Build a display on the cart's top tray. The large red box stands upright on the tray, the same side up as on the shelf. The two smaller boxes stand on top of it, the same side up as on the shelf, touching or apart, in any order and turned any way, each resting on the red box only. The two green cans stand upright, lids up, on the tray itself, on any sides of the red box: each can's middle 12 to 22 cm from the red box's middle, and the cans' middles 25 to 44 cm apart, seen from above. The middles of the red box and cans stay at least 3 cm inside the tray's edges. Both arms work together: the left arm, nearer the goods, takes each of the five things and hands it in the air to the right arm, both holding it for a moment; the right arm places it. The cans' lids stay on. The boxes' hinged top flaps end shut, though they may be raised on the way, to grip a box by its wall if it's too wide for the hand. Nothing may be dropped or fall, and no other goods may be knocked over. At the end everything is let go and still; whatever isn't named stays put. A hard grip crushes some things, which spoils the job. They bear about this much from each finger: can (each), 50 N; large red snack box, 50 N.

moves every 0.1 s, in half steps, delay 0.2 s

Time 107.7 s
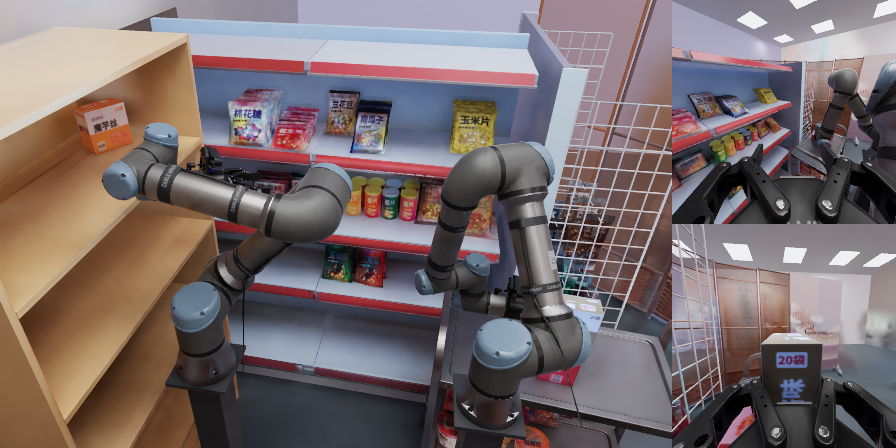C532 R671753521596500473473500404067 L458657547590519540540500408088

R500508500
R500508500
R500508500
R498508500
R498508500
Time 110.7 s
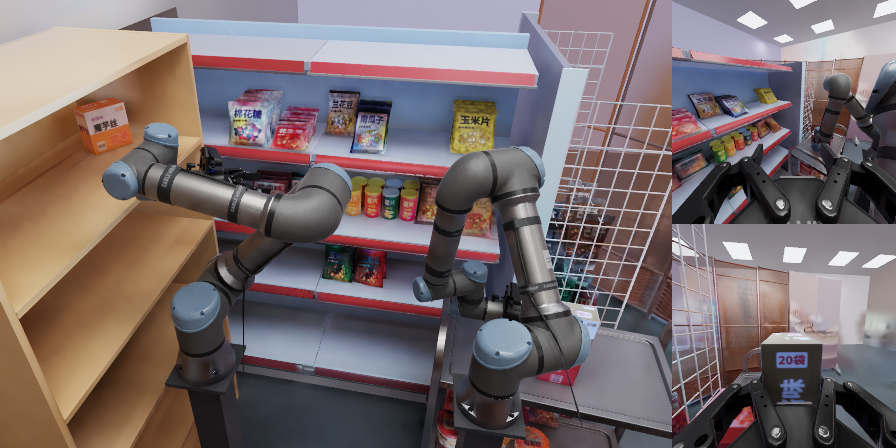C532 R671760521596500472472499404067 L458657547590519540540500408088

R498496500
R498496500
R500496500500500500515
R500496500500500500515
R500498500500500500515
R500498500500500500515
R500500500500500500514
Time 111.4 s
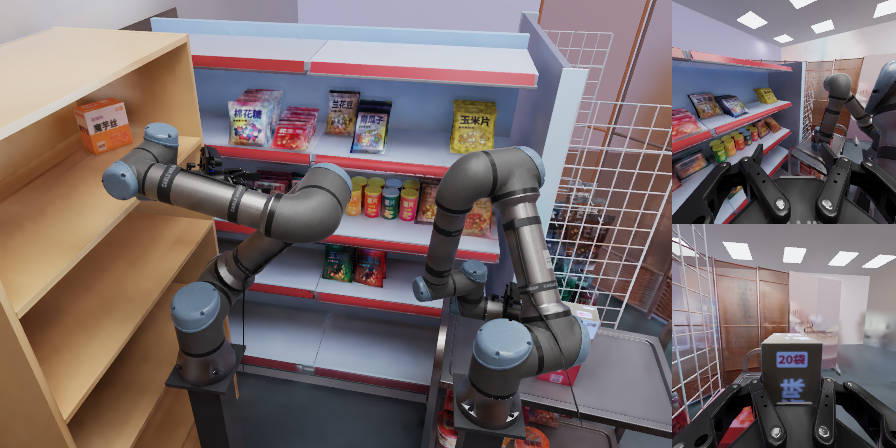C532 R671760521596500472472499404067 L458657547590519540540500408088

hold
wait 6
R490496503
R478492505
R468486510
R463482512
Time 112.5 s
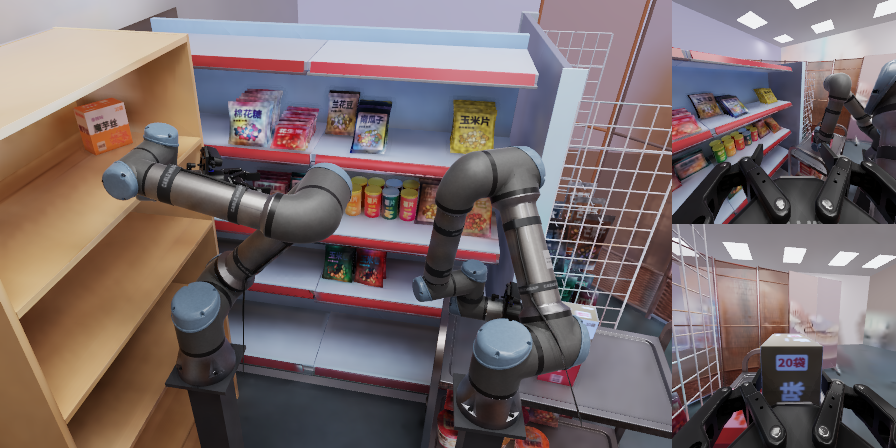C532 R670760521596500472472499404082 L458657547590519540540500408088

R461482512
R461482512
R463484512
R465484512500500500506
R468486510500500500506
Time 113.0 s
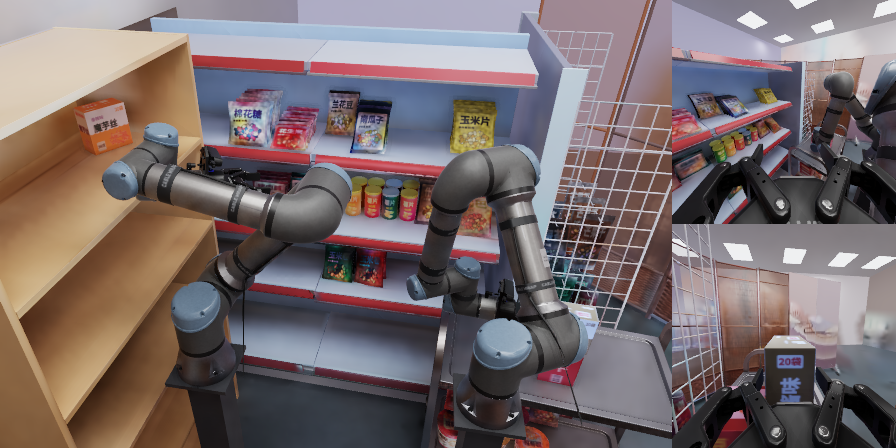C532 R665757523596500472472499404082 L458657547590519540540500408088

R472486509500500500506
R474488507500500500506
R476488507
R478488507
R480490507
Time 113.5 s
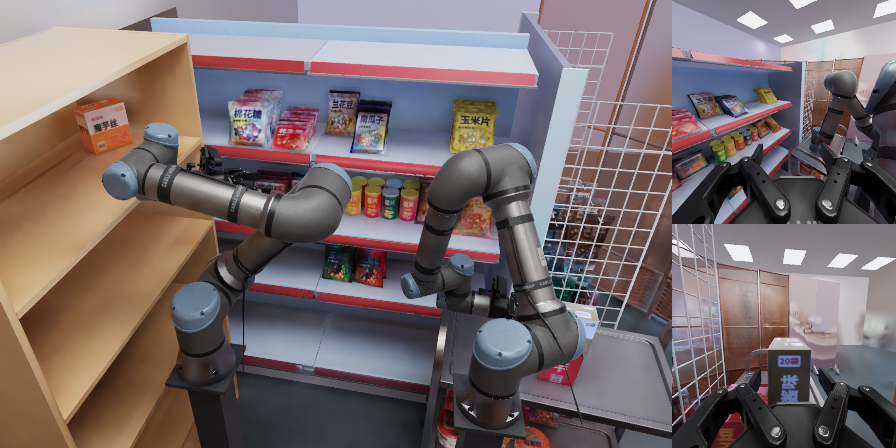C532 R660756524596499472472498404088 L458657547590519540540500408088

R482490507
R484492505
R486492505
R488494505
R488494505
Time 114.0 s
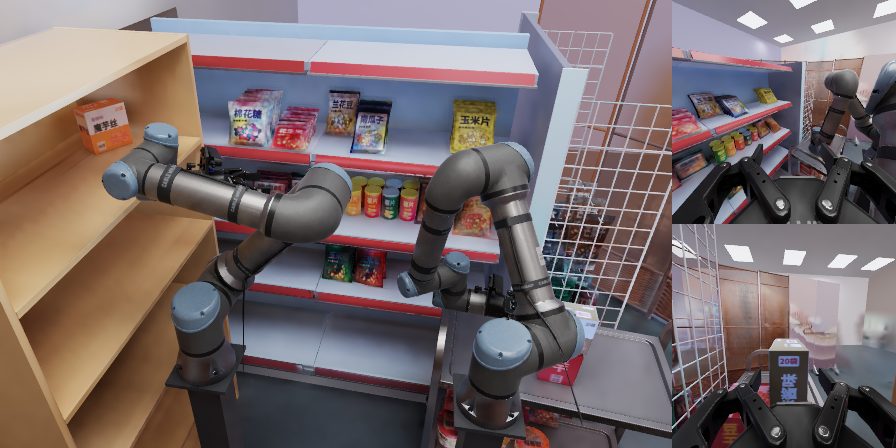C532 R658754525596499472472498404088 L458657547590519540540500408088

R490494505
R490494505
R492494504
R492494502
R492494502
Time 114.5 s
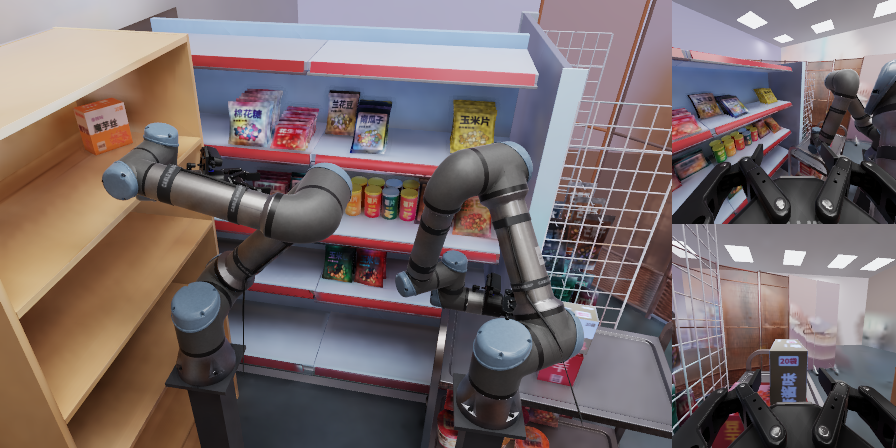C532 R656754525596499472472498404088 L458657547590519540540500408088

R492494502
R492494502
R492496504
R492496504
R492496504
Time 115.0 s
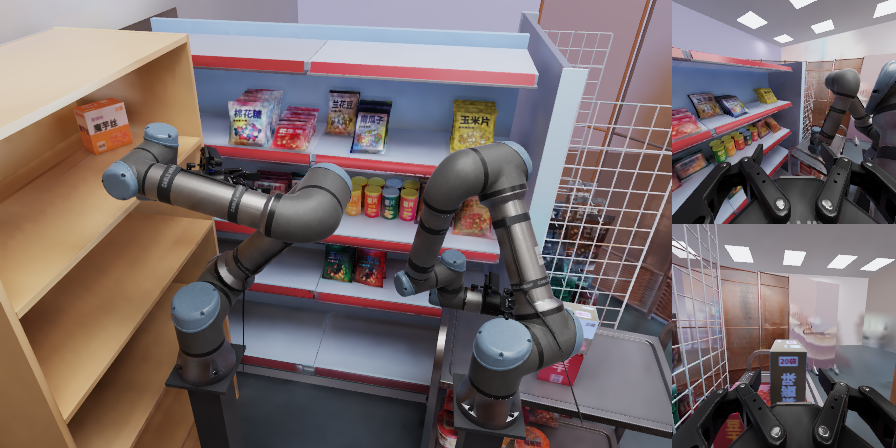C532 R655753526596499472472498404088 L458657547590519540540500408088

R492496502
R494496502
R496496502
R498496502
hold
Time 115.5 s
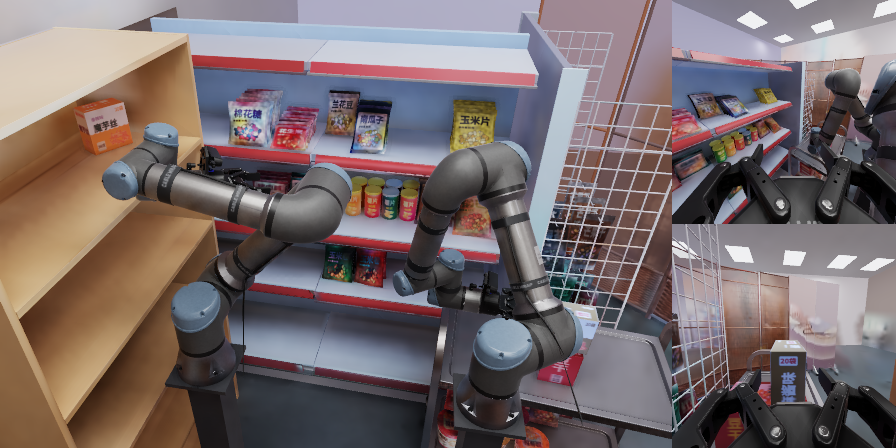C532 R654753526596499472472498404088 L458657547590519540540500408088

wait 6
L484496509498496500500
L444482535496486498500
L380460572492472498500
L302440614488454497500
L321446599490460497500
L258436624488448495500
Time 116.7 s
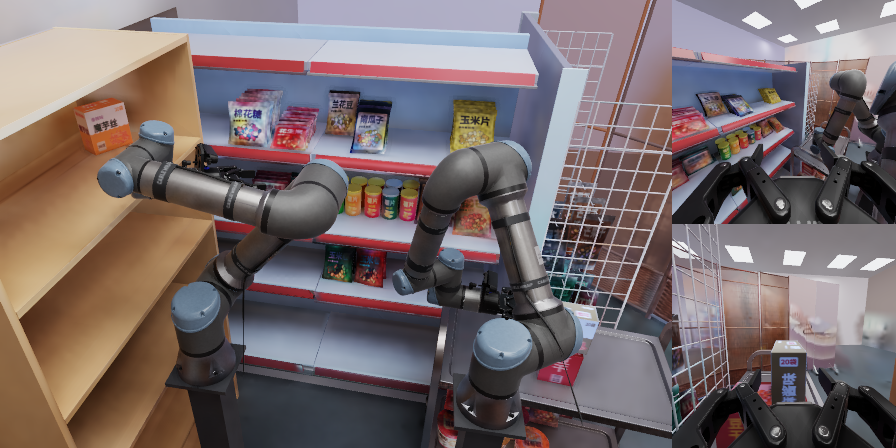C532 R654752526596500472472499404088 L449654552587520545547498412088

L311454594492460494500
L242446615490448493500
L296460586492460492500
L225454606492448490500
L284466579496460492500
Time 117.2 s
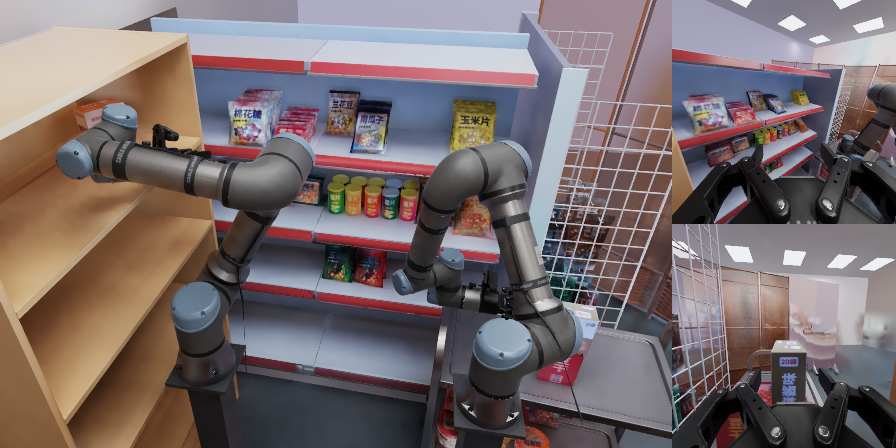C532 R654753526596500472472499404088 L416645569574521564567492426088

L218462592495450488500
L281474569497462490500
L230474576499454486500
L293482555499464490500
L263484556501460488500
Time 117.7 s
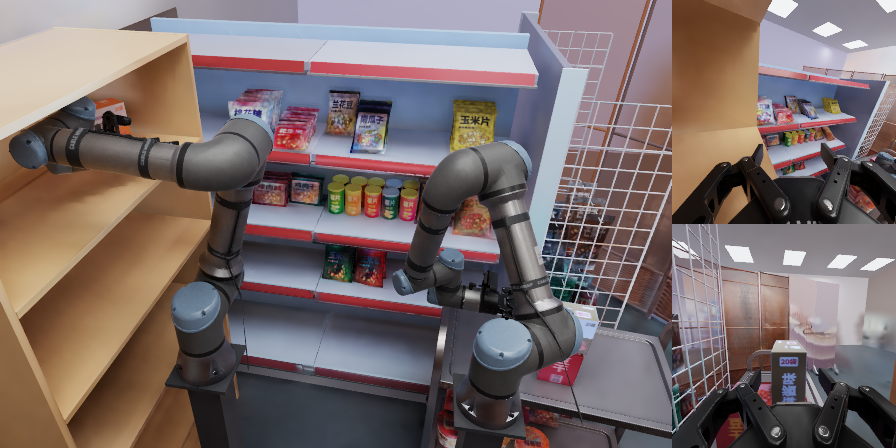C532 R654753526596500472472499404088 L380640581559519579581486443088

L264488550503460488500
L294490541503466490500
L349494528502476492500
L405496517502486496500
L448498509500492498500
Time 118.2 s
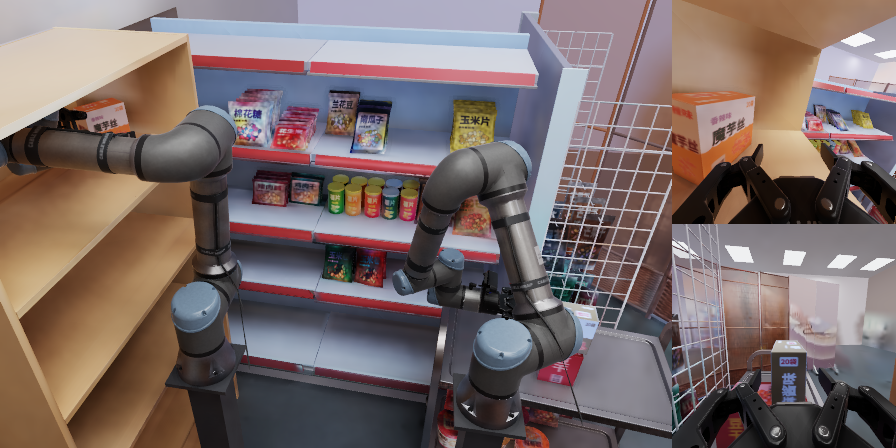C532 R654753526596500472472499404088 L347638589543515589589481459088

L474500503
L488500503
L494500500
hold
hold
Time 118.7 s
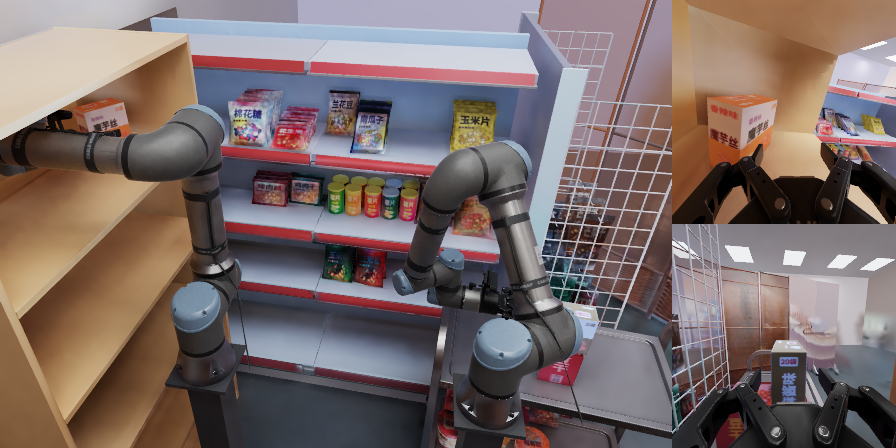C532 R654753526596500472472499404088 L341638590541515590591480462088

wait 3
L490500501
L478500501502500502500
L466500502502502504500
L458502502
L454502502504502504500
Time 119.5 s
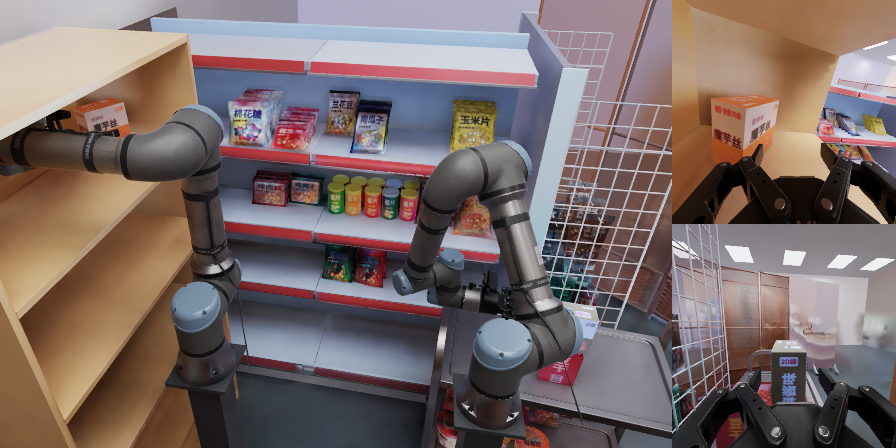C532 R654753526596500472472499404088 L339638590540515590591481463088

L452502502504502506500
L456502502504500504500
L456502508504502506500
L459502514504502506500
L457502520504502506500
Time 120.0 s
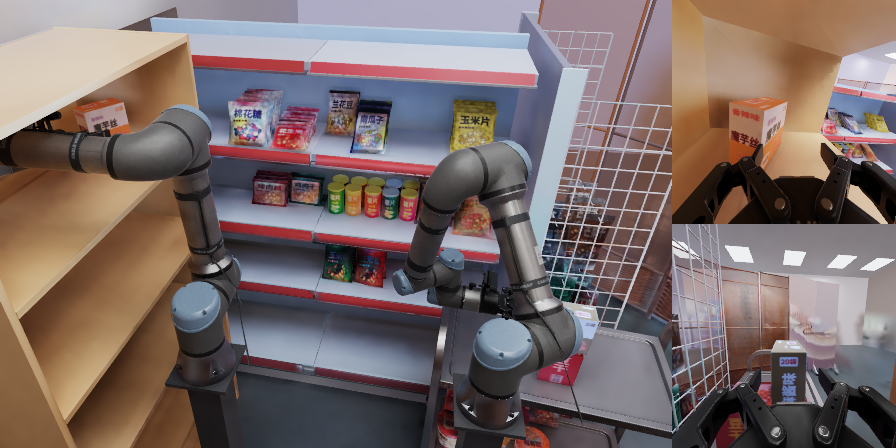C532 R654753526596499472472499404088 L332638591541514590591484462088

L459502524504502506500
L459502526504504506500
L459502526504504506500
L459502528504504506500
L467502522504504504500
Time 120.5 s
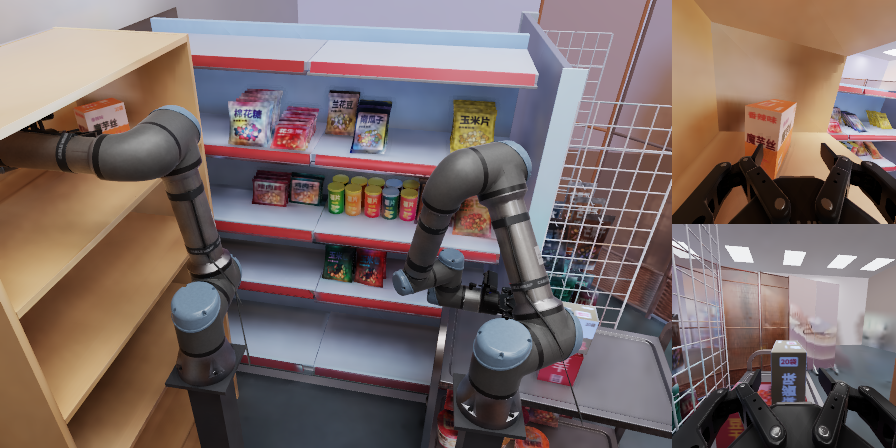C532 R654753526596499472472499404088 L326638593541513590591488460088

L473502527504504506500
L480502531504504506500
L484502535504504506500
L488502537504504506500
L490502535504504506500
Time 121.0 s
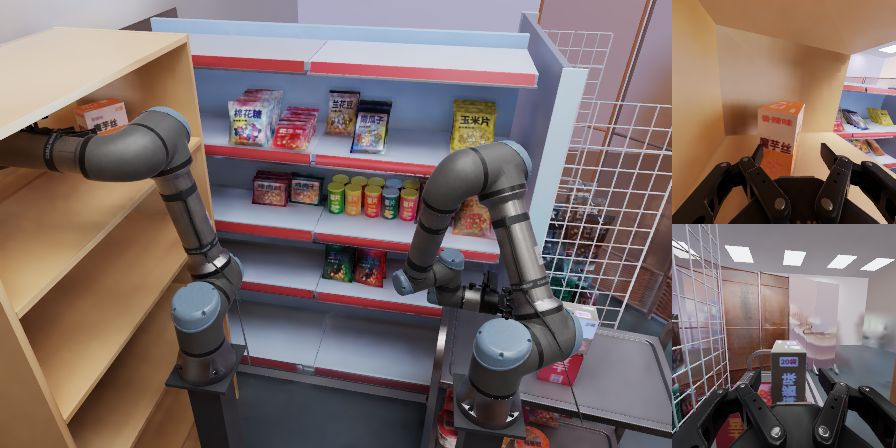C532 R654753526596499472472499404088 L321639597543513590590491458088

L490502533504504506500
L492502530504504506500
L491502526504502504500
L497502524504504504500
L501502522
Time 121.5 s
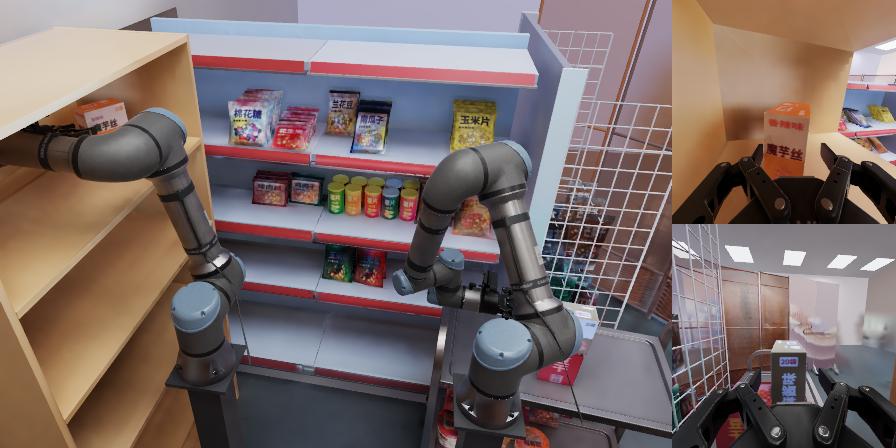C532 R654753526596499472472499404088 L320639602544512589590495457088

L505502520
L507502520502504502500
L507502518
L507502516
L507502514502502502500
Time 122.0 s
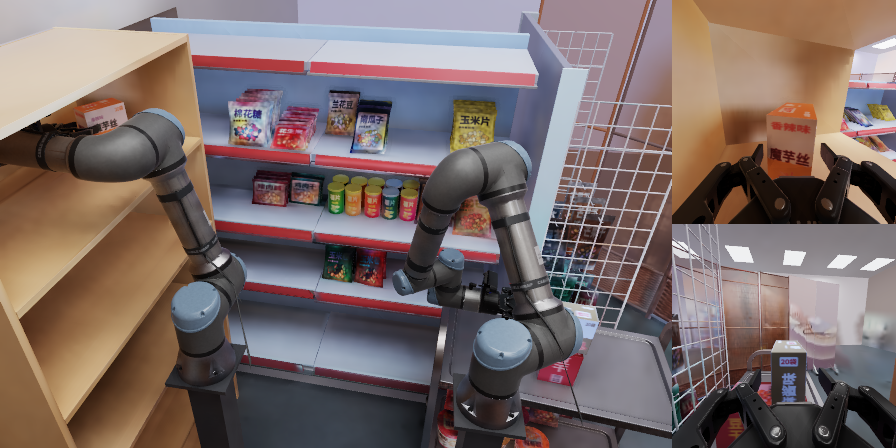C532 R654753526596499472472499404088 L320639605545511589589497455088

L507502514
L505502512500502502500
L505502512
L505502510500502502500
L505502510
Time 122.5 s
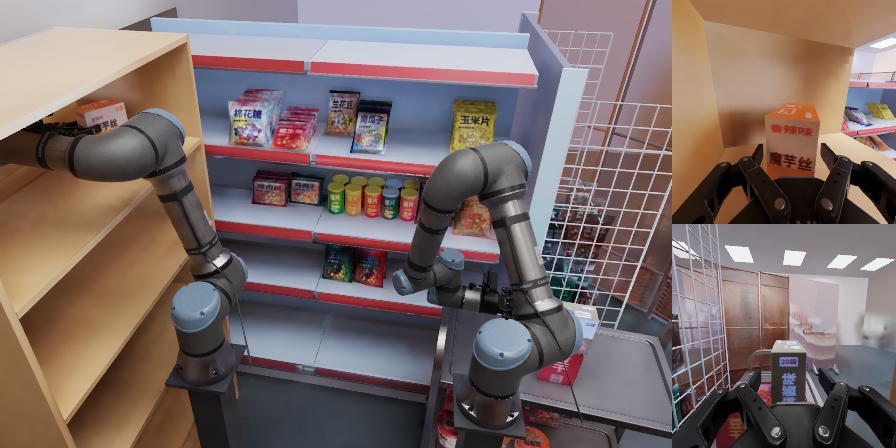C532 R654753526596499472472499404088 L321639607546511588589498454088

L505500510502502502500
L505500510
L505500510
L505502510500502502500
L504502508
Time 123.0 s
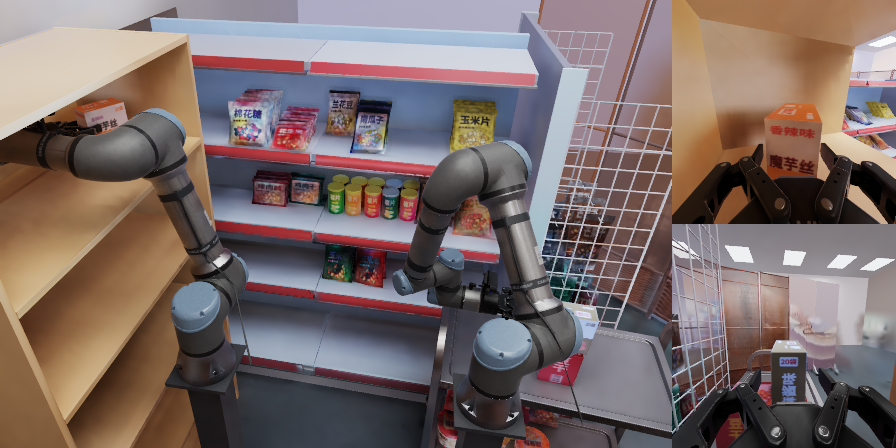C532 R654753526596499472472499404088 L321639608546511588589499454088

L504502508
L504502508500504502500
L504502506
L504502506
L504502504
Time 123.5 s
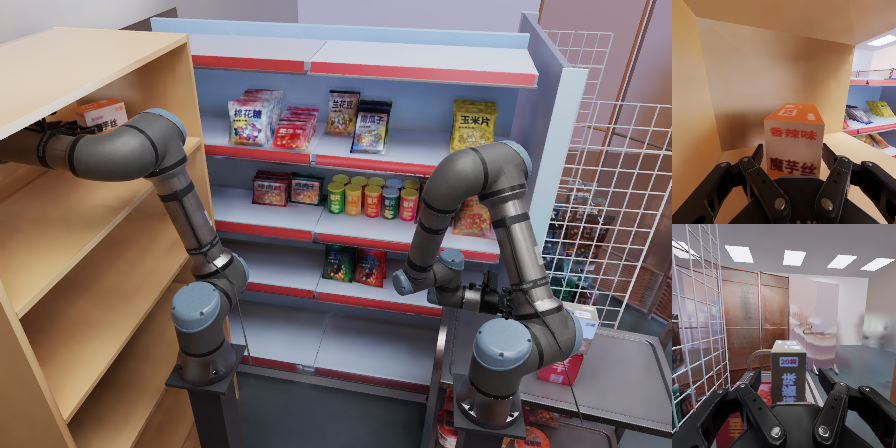C532 R654753526596499472472499404088 L321639609547511588588500453088

hold
hold
hold
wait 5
L498498500500498500460
L498498500500498500460
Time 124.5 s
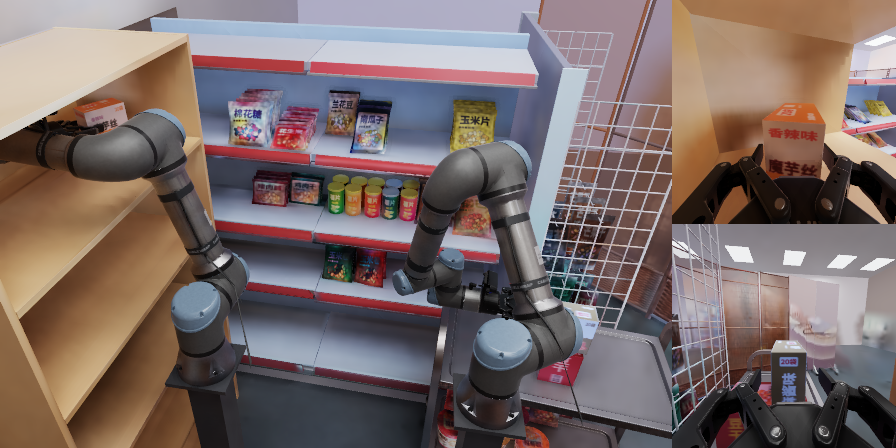C532 R654753526596499472472499404088 L322639610548511587588500452088

L498498500500498500460
hold
L500498500500500500460
L500500498500500500460
L500500498500500500460
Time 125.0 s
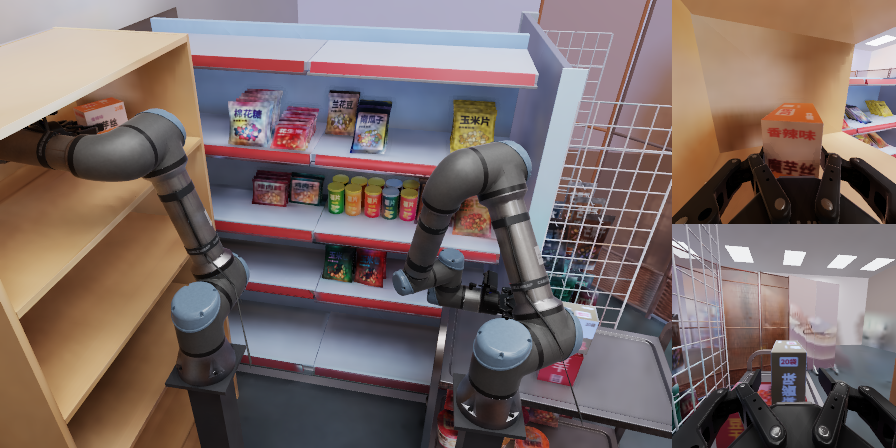C532 R654753526596499472472499404088 L322639610547512587588500452073

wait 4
L500484500
L500468502
L510464497502502498490
L520466493
L529472488502502496460
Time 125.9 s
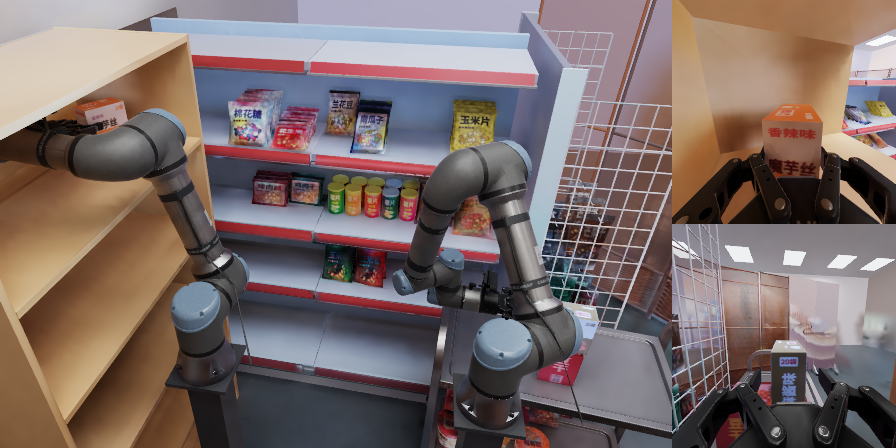C532 R654753526596499472472499404088 L322637609547511587588500452070

L535482484502504496460
L541486482504504496460
L543492480504504498460
L541496480
L539498482504502498490
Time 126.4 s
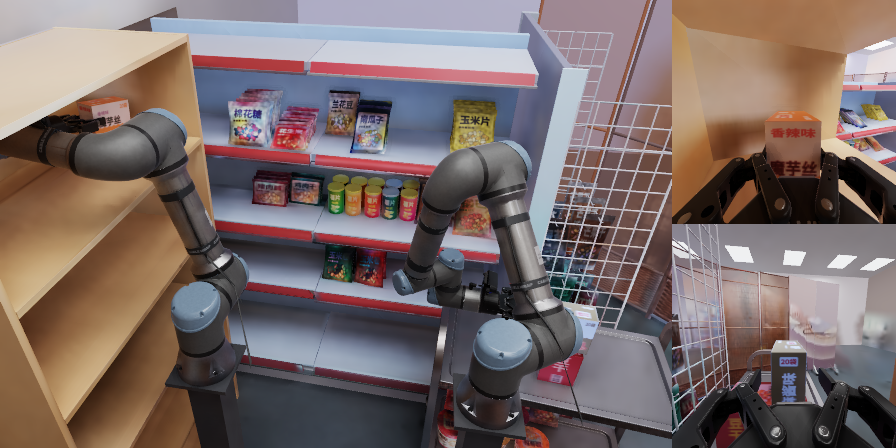C532 R654753526596499472472499404088 L327634607549509587587499451067

L537498484
L533500486
L531500486
L527500489502502498490
L525498489
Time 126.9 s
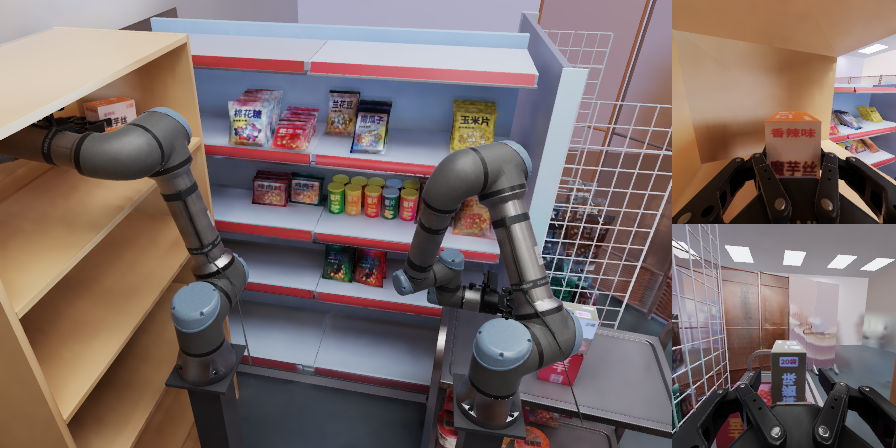C532 R654753526596499472472499404088 L332634605550508586587499450067

L524498491
L522498493
L520500493
L518500493
L516500495
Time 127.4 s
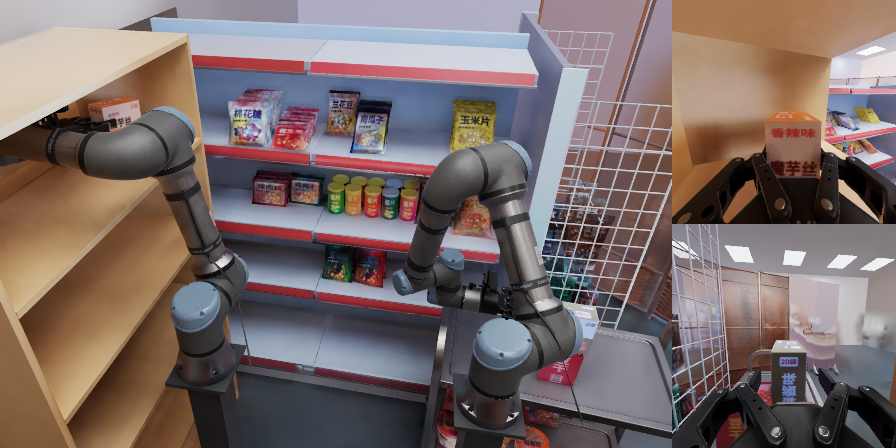C532 R654753526596499472472499404088 L336633603551507586586499449067

L514500495
L512500495
L510500495
L510500495
L508500498502500498490
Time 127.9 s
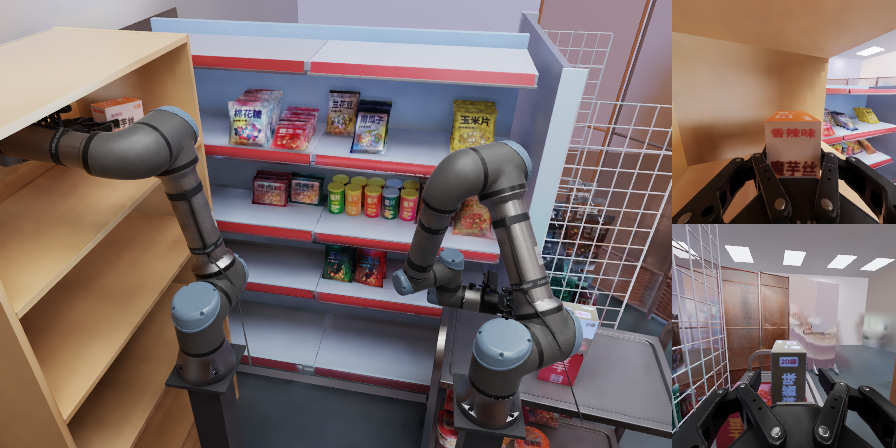C532 R654753526596499472472499404088 L338633603551506586586499449067

L508500498
L508500498
L508500498
L508500498
L508500498
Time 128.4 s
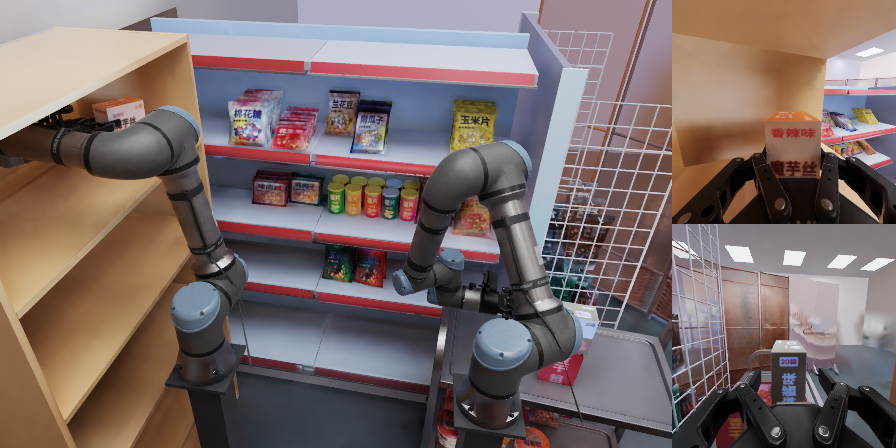C532 R654753526596499472472499404088 L340633602551506586586498449067

L508500498
L508500498
L508500498
L506500498
L504500498
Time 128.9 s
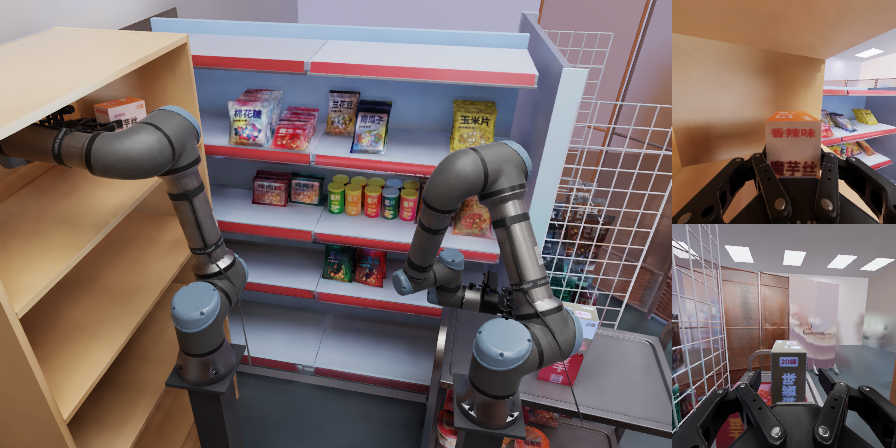C532 R654753526596499472472499404088 L341633602551505586586498449067

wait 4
L522498503500504500490
L586496506500514502490
L680496505500528502490
L792498495498546502490
L760500493498540502490
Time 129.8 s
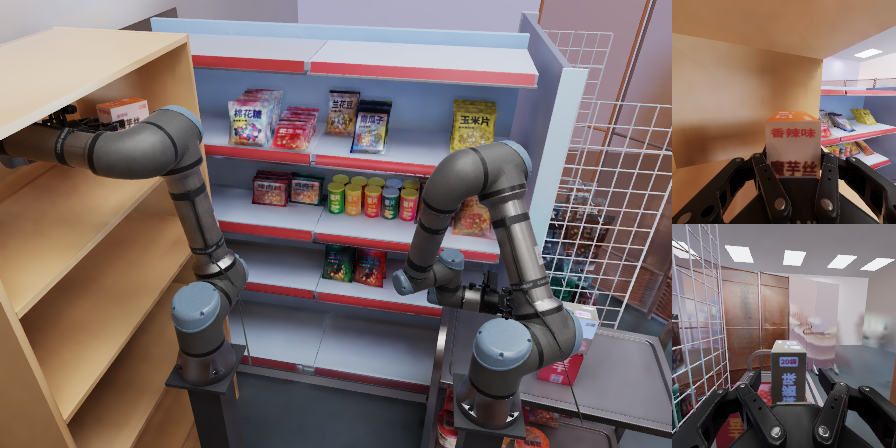C532 R654753526596500472472499404088 L347633602553505584585498447067

L833510465498552504490
L753510467498540502490
L827524429498552504490
L751522439498540502490
L823540393498554504490
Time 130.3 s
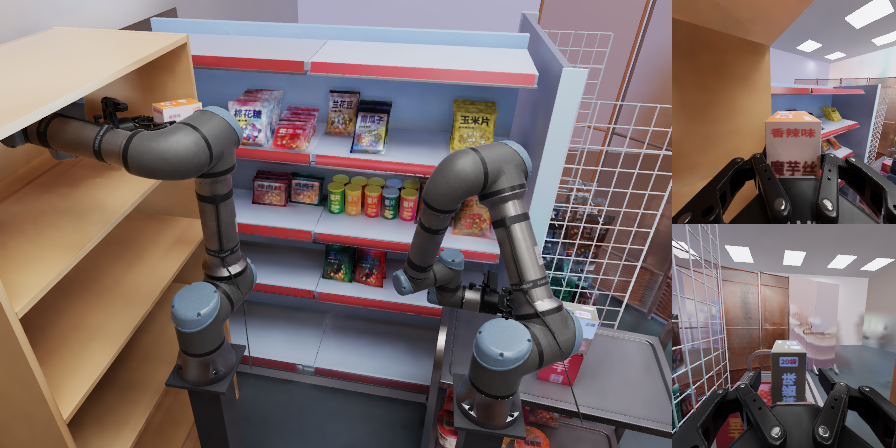C532 R654753526596500472472499404088 L390633599571507570570499429067

L748534409500542502490
L803556360498554504490
L730548384500542502490
L770570338500552504490
L702556370500540502490
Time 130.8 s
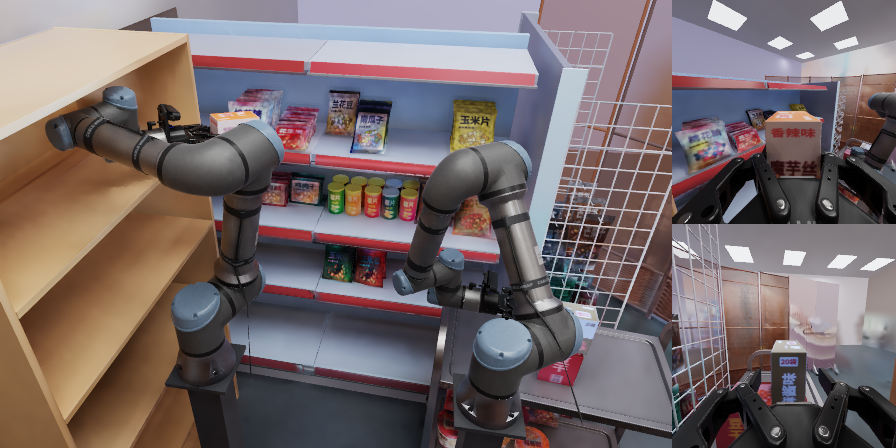C532 R654753526596500472472499404088 L433639584586509550550500413067

L726574330500548504490
L666558369500536502490
L676572343498540502490
L660576342498540502490
L635568359498534502490
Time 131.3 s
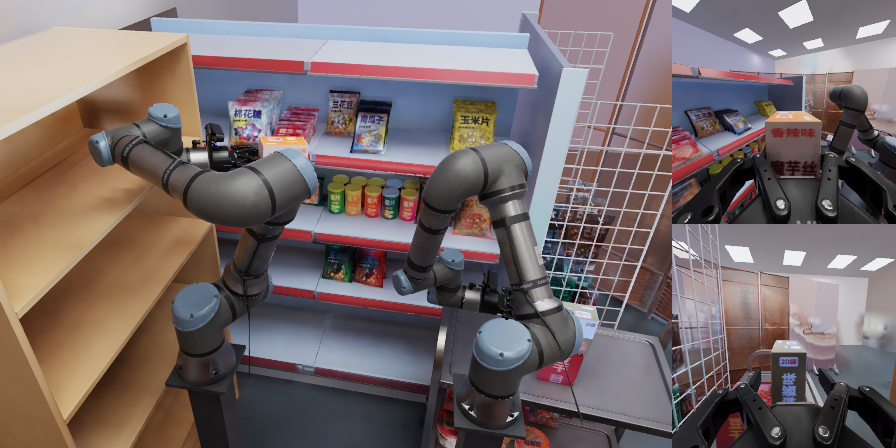C532 R654753526596500472472499404088 L464648562595510530530500405067

L595550395500526502490
L557532435500516502490
L530518464500508500490
L513508483
L506504492
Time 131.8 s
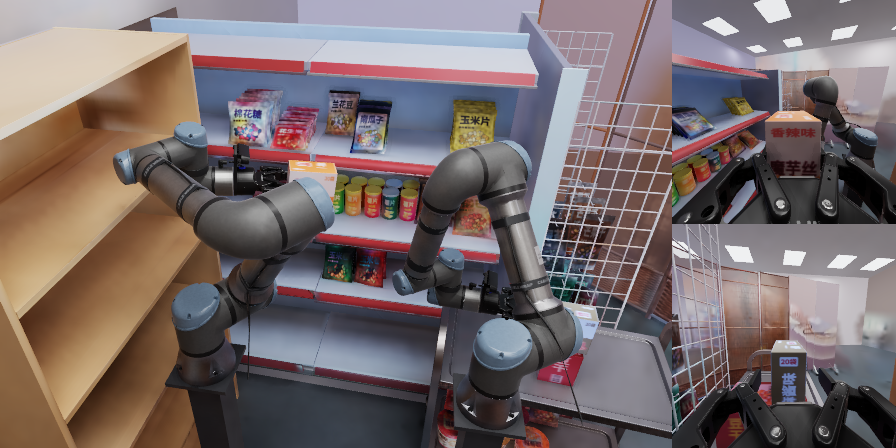C532 R654753526596500472472499404088 L480656546598511516516500401067

L502502496
L502500498
hold
hold
hold
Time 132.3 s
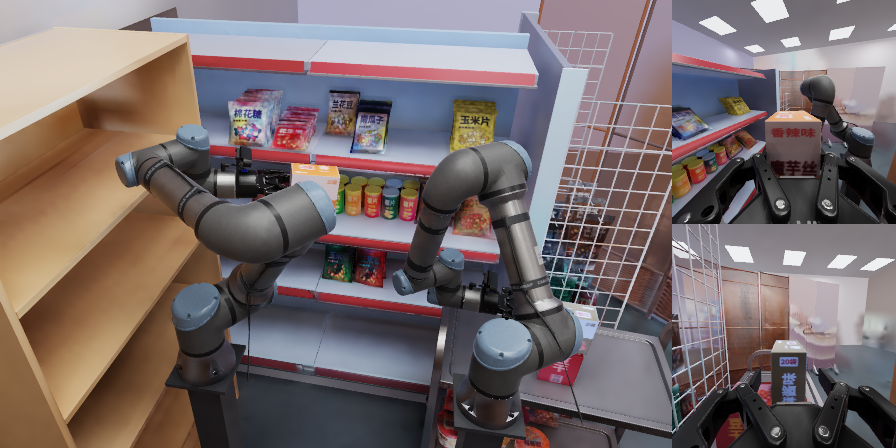C532 R654753526596500472472499404088 L481657545598511515515500401067

R494500500502502502500
R478498505506506508500
R453494512513514515500
R421488524520522529500
R384484536526530543500
R342476550531536560500
R301466564536538578500
R258450580537536598500
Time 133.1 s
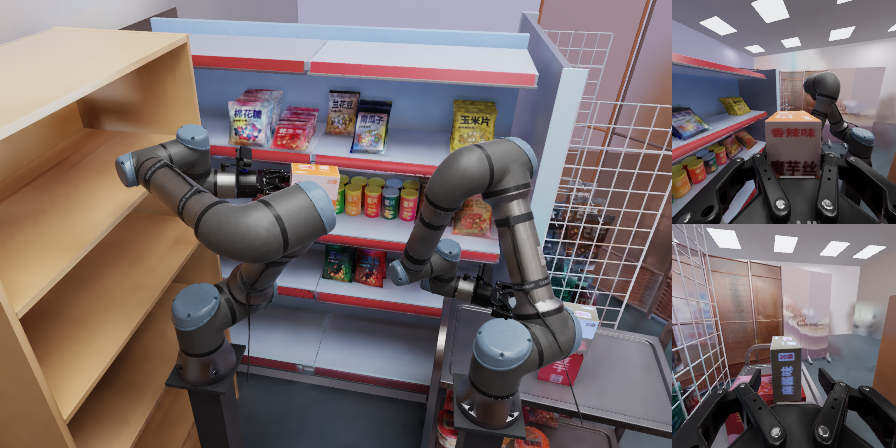C532 R644751529592514463462503407088 L481657545598511515516500401067

R301456566530526581500
R272432576531518595500
R242400581531510607500
R289412565526504587500
R253374571529496601500
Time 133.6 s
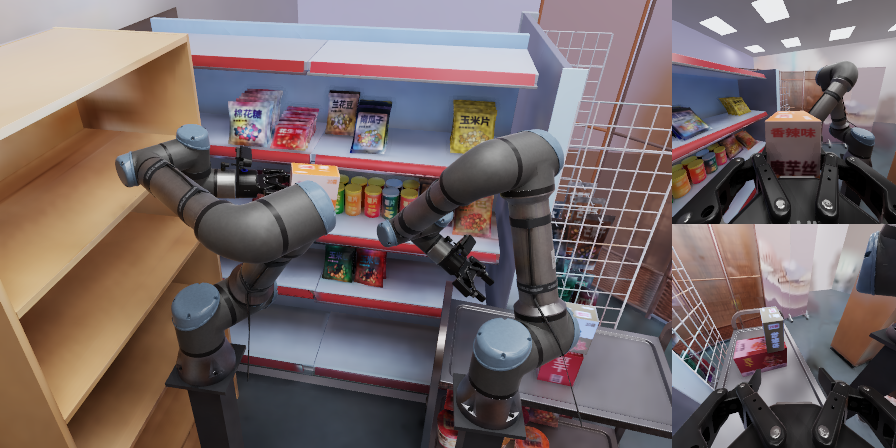C532 R612744539568558456448498415088 L481657545598511515516500401067

R316398549522494575500
R282354551527486591500
R336382536522488569500
R299332534526478587500
R349364524521482565500
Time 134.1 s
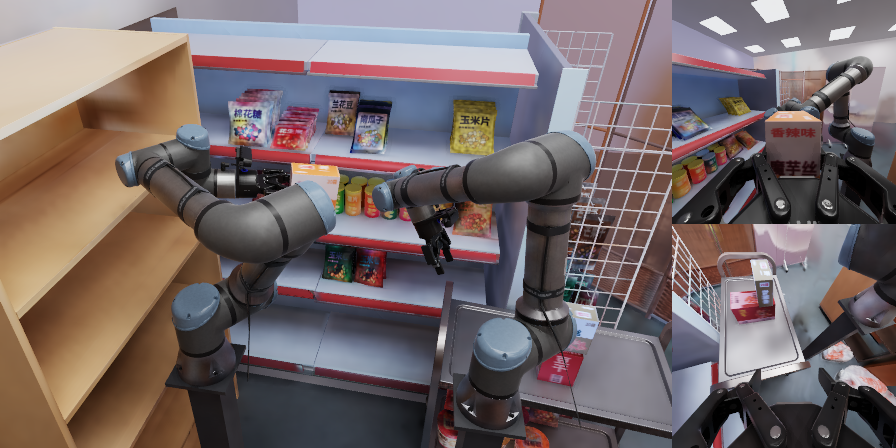C532 R580727548535588467453486413088 L481657545598511515516500401067

R321314515526474581500
R310274502531466589500
R346310498526470573500
R347286484530466575500
R362286471530466571500
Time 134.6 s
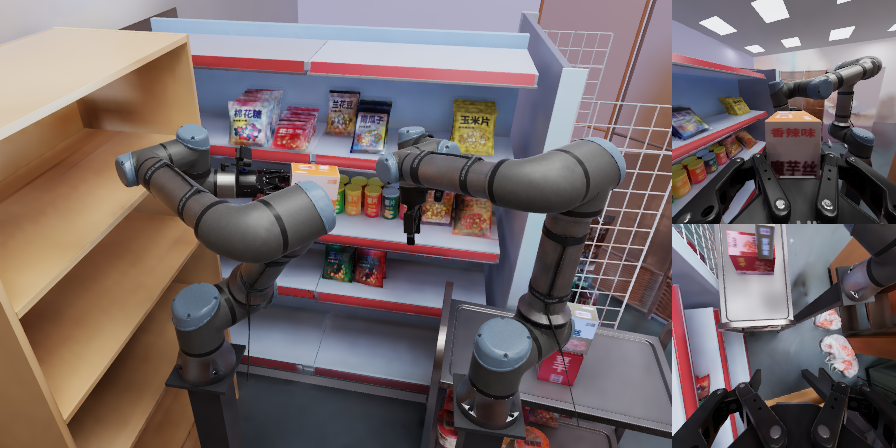C532 R553701551499598482471482406088 L481657545598511515516500401067

R380294466527466565500
R406330467523472553500
R439382475516480535500
R465428484511488521500
R482462491507494512500
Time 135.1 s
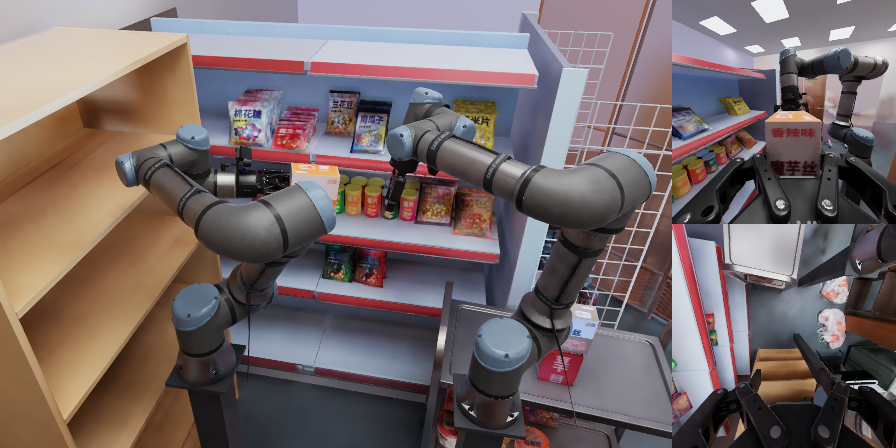C532 R535673547469595492492489401088 L481657545598511515516500401067

R490480497502496506500
R496490498
R498494500
R498498500
hold
